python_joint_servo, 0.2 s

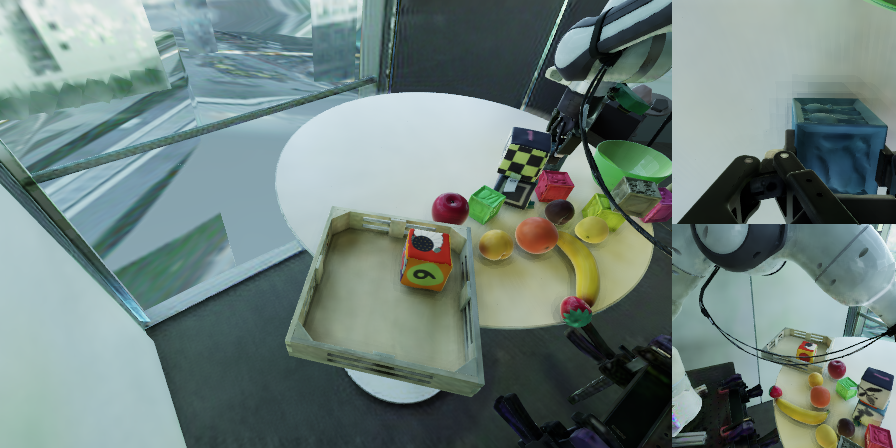R joints -22 49 -14 -83 14 130 -80, 602 -393 49, 0 1 -100, -72 70 0, 50. Camera 315 448 518, 58 -38 -72, -55 -84 0
arm.servo_j([-0.388, 0.858, -0.248, -1.444, 0.241, 2.261, -1.395])
arm.gripper.move(0.050)

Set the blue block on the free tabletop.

arm.servo_j([-0.392, 0.882, -0.245, -1.425, 0.243, 2.267, -1.395])
arm.gripper.move(0.010)
